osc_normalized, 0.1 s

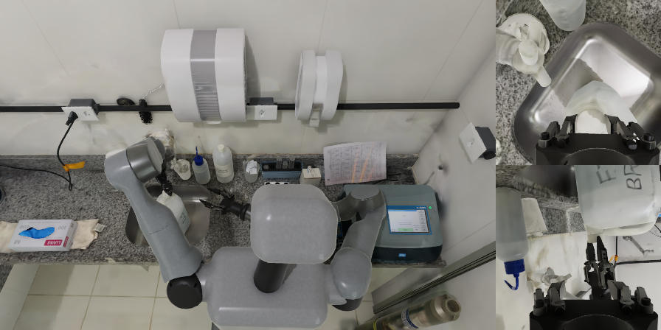R 394 241 183, 42 91 -1, -90 41 12, 64. L 437 416 134, 1 1 -100, -79 -61 -1, 41. Camera -193 27 1265, 56 3 -83, 2 -100 -2

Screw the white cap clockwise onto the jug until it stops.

[-0.006, -0.002, 0.006, 0.141, 0.283, 0.008, -0.46, -0.006, -0.026, 0.000, 0.002, 0.000, -0.067, 1.00]
